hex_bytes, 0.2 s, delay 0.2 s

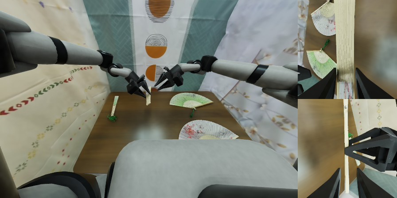R 46 265 346, -76 61 -22, -65 -72 26, 24. L -9 298 322, 64 73 -25, -77 60 -22, 28. Base. Camera 533, 0 72 70, 100 0 0

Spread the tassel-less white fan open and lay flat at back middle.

7037EF8708097DD802BA6800800800800800800FFF8008007FD
